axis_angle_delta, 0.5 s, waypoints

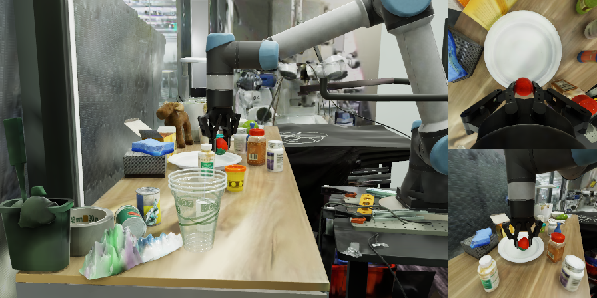R 617 99 71, 0 0 -100, -74 -67 0, 37. Camera 521 1357 307, 7 -98 -19, -100 -7 0

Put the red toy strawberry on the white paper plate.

position: 1.9 -1.6 -3.6; rotation: -0.01 0.22 0.97 2.6; gripper: 0.0
